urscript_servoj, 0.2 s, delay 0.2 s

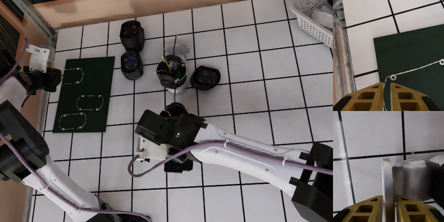R joints 67 122 103 -56 -3 -25, 180 134 86, 6 26 -96, 100 3 7, 12. L joints 37 117 82 -23 24 39, 441 546 71, 64 -4 -77, -16 -98 -8, 4. Camera -10 -20 877, 36 22 -91, 8 -98 -20
servoj([1.1762, 2.1236, 1.8014, -0.9776, -0.0479, -0.4389]) # right
rq_move(223) # right
servoj([0.6443, 2.0399, 1.4395, -0.3969, 0.4237, 0.6887]) # left
rq_move(245) # left

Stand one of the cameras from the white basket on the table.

servoj([1.1871, 2.1328, 1.7765, -0.9861, 0.0134, -0.4244]) # right
rq_move(255) # right
rq_move(255) # left
